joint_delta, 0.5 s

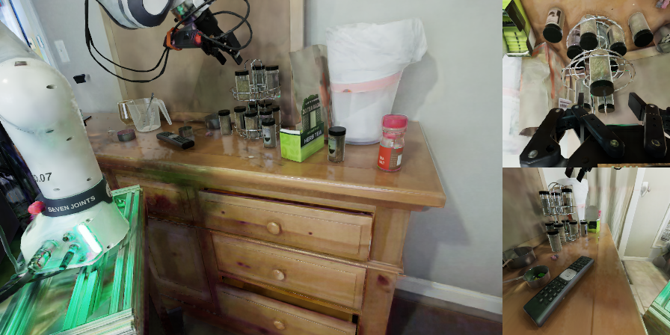R joints 19 -30 14 -159 12 169 -6, 439 253 269, 57 31 -76, -47 88 1, 66. Camera 209 -593 341, 26 86 -45, 94 -33 -9

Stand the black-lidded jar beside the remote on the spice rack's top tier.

done
